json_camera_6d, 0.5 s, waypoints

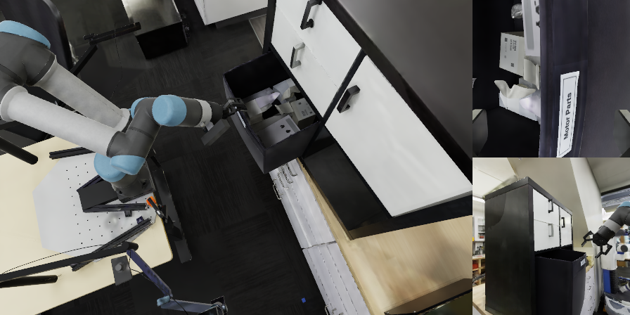R -5 -130 979, 59 -5 81, -66 55 51, 85. Camera 1231, -1 -33 -94
{"arm": {"position": [-0.005, -0.130, 0.979], "rotation": [0.469, 0.832, -0.295, -0.658, 0.552, 0.511], "gripper": 0.085}}

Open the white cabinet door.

{"arm": {"position": [0.090, -0.114, 0.875], "rotation": [0.550, 0.486, -0.679, -0.508, 0.840, 0.191], "gripper": 0.085}}
